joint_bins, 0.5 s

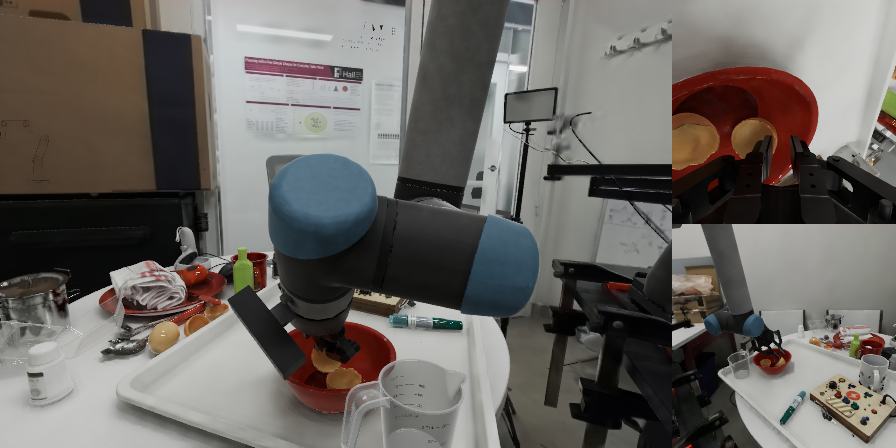R joints -163 -47 128 -181 -132 -54, 466 114 72, 32 -60 -74, 83 -21 52, 18. Camera 275 488 307, 39 -90 -18, -92 -40 1

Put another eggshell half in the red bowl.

132 113 130 145 127 133 52
